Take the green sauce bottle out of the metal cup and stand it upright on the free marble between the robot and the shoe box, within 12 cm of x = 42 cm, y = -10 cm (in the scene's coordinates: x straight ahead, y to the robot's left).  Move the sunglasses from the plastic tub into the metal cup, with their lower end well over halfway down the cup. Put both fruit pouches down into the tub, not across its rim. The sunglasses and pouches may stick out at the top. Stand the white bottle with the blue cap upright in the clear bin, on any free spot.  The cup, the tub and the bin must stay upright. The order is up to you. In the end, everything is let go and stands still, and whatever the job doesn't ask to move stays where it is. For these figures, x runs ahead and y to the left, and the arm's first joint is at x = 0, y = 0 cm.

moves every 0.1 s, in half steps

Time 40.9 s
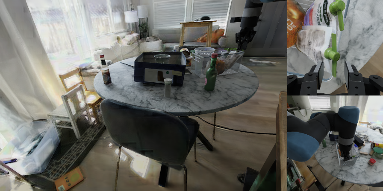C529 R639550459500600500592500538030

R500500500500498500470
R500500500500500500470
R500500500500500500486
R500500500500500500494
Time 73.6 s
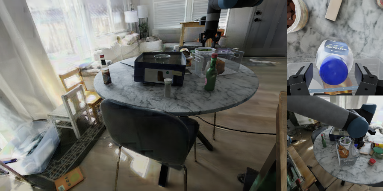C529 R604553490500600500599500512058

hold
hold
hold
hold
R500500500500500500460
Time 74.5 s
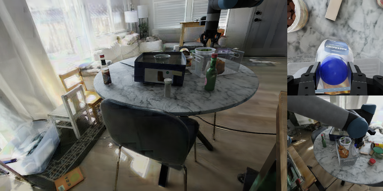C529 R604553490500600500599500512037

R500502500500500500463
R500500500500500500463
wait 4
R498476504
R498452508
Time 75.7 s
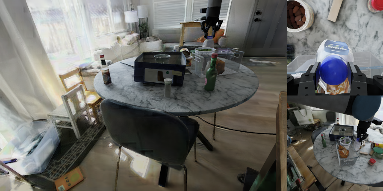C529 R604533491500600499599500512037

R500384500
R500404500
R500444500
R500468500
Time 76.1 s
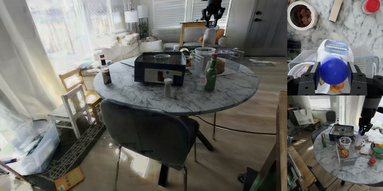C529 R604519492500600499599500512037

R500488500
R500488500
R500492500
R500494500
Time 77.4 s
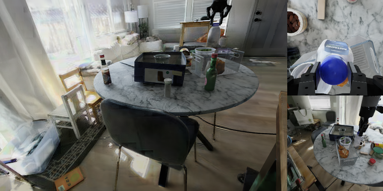C529 R610517487500600500598500480037

R542500462500564500490
R544502460500568500490
R542502460500568500490
R542502458500568500490
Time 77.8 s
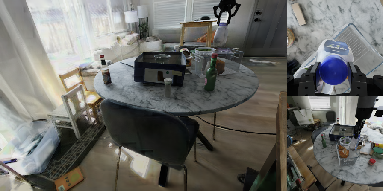C529 R617517480500600500582500442037

R540502458500566500490
R538504460500564500490
R532504462500558500490
R528506466500550500490
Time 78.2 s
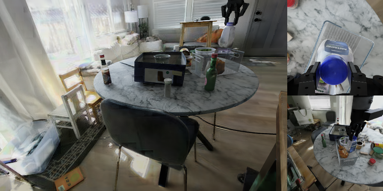C529 R624517472500600500553500415037

R524506471500542500490
R517506479500530500490
R511504487498520500490
R504504494498508500490
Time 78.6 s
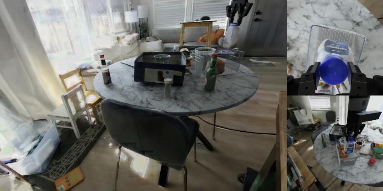C529 R626517469500600500538500408037

hold
R502504500
R502504500
R500504500
R500504500
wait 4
R500514500
R500526500
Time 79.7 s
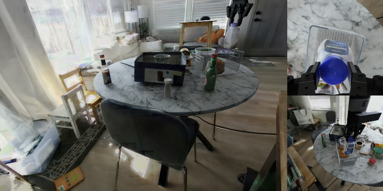C529 R627519469500600500537500407037

R500534500
R500534502
R500522500
R500522500
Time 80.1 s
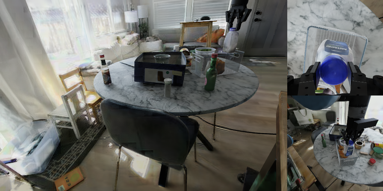C529 R627524469500600499537500407037

R500524500
R500532500
R500534500
R500534500
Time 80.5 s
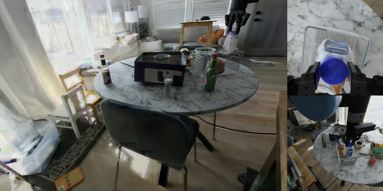C529 R627529469500600500537500407037

R500534500
R500534500
R500528500
R500528500
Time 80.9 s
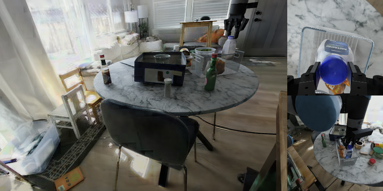C529 R627535469500600500537500407037

R500528500
R500532500
R500530500
R500530500
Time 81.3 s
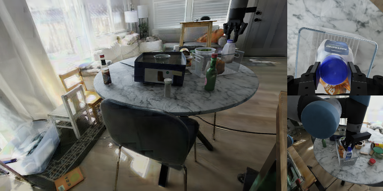C529 R627540469500600500537500407037

R500528500
R500524500
R500520500
R500518500
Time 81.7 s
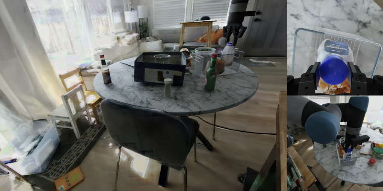C529 R627544469500600500537500407037

R500518500
R500512500
R500510500
R500510500
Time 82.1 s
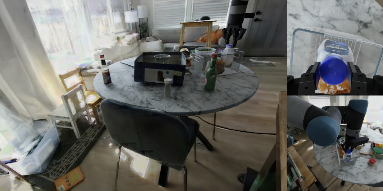C529 R627546469500600500537500407037

R500514500
R500512500
R500512500
R500510500
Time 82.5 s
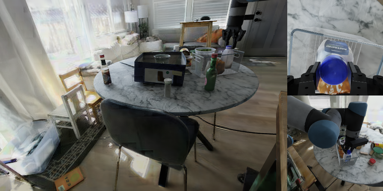C529 R627548469500600500537500407037

R500510500
R500508500
R500508500
R500506500
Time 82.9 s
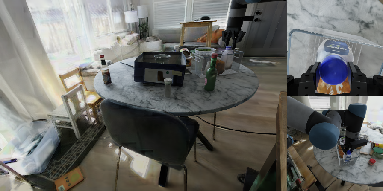C529 R627550469500600500537500407037

R500506500
R500506500
R500506500
R500506500
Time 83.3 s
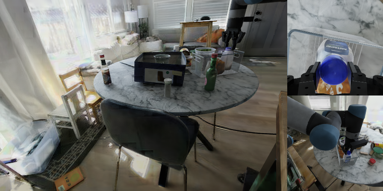C529 R627551469500600500537500407037

R500506500
R500508500
R500508500
R500508500
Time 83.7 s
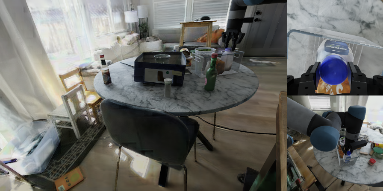C529 R627552469500600500537500407037

R500506500
hold
hold
hold
hold
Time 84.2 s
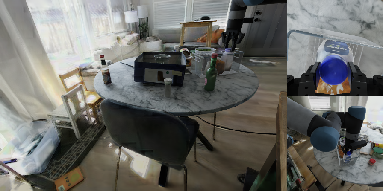C529 R627552469500600500537500407037

R500502498500500500527
R500502498500500500527
R500502498500500500527
R500500500500500500521
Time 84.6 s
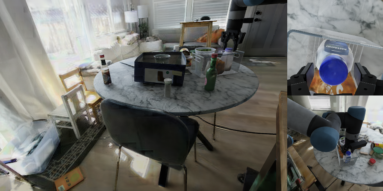C529 R627552469500600500537500407060

R500474500500500500508
R500450500
R500410500
R500388502
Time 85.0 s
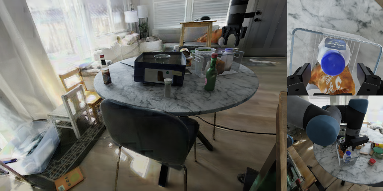C529 R627543468500600499537499407064

R500388502
R500408502
R500446502
R500472502
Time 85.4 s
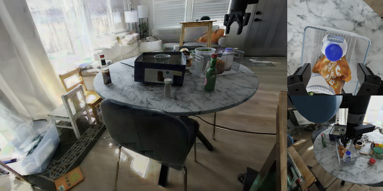C529 R627530469500600499537499407064

R500490500
R500492500
R500492500
R500492500
R500494500
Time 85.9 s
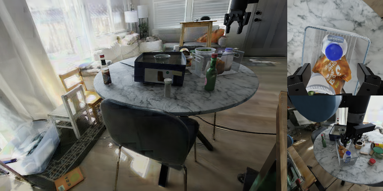C529 R627529469500600500537500407064

hold
hold
hold
hold
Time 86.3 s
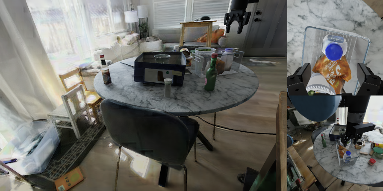C529 R627529469500600500537500407064

hold
hold
hold
hold
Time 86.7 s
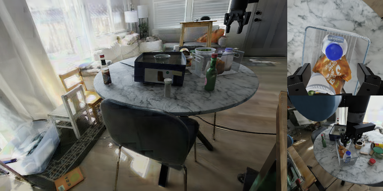C529 R627529469500600500537500407064

hold
hold
hold
hold
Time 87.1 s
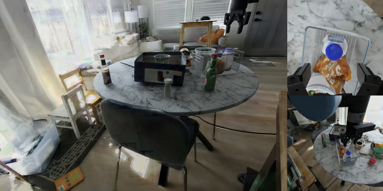C529 R627529469500600500537500407064

done
